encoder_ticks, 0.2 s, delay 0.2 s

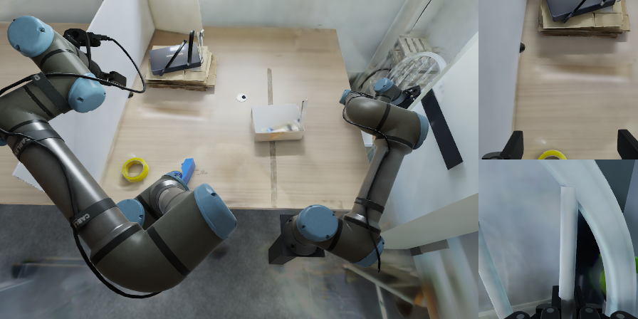R joints -114 -159 -60 -27 35 65, 635 -981 -14, -14 -86 -50, -98 19 -6, 13. L joints -45 -53 -111 -86 73 42, 368 367 415, 46 1 -89, 0 -100 -1, 87. Camera -200 -49 1006, 47 0 -88, 2 -100 1
745,243,1370,1746,2443,2784,13,1531,1444,788,1073,2877,2520,87

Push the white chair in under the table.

749,241,1382,1737,2445,2778,0,1531,1444,788,1073,2877,2520,87
